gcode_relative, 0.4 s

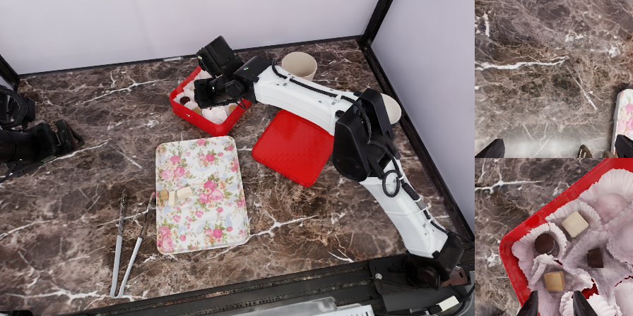R 508 7 81, 51 41 -76, 26 -91 -32, 31. L 359 331 141, 44 -21 -88, 14 -95 29, 95. Camera -35 4 716, 48 -8 -88, -16 -99 0

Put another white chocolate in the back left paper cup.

T1 G91 G1 X-61.8 Y10.8 Z7.2 A-6.9 B-2.0 C21.7 S41.5
